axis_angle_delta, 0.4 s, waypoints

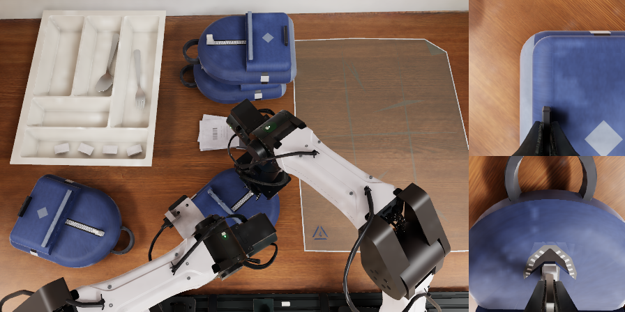R 266 35 83, -15 15 -98, -70 -72 -1, 6. L 157 146 88, 29 31 -91, 72 -70 0, 6. Camera 59 55 896, 32 3 -95, 5 -100 -2

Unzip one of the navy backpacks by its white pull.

right position: -5.0 4.7 -0.3; rotation: 0.64 0.77 0.00 12.9; gripper: 0.0
left position: 0.0 0.0 0.0; gripper: 0.0
